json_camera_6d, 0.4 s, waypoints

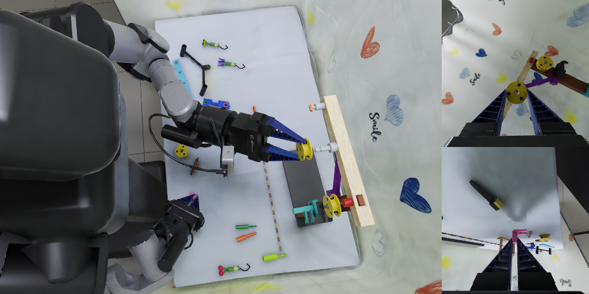R -85 165 907, 25 -28 93, -90 -41 12, 11. L 160 6 569, 85 31 -43, 9 71 70, 46. Camera 970, 0 -27 -96
{"right": {"position": [-0.085, 0.165, 0.907], "rotation": [-0.350, 0.865, 0.361, -0.903, -0.414, 0.117], "gripper": 0.011}, "left": {"position": [0.160, 0.006, 0.569], "rotation": [-0.523, 0.627, -0.578, 0.086, 0.713, 0.696], "gripper": 0.046}}

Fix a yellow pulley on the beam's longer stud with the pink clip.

{"right": {"position": [-0.085, 0.165, 0.907], "rotation": [-0.350, 0.864, 0.361, -0.903, -0.414, 0.117], "gripper": 0.000}, "left": {"position": [0.162, 0.010, 0.562], "rotation": [-0.522, 0.628, -0.576, 0.088, 0.712, 0.697], "gripper": 0.031}}
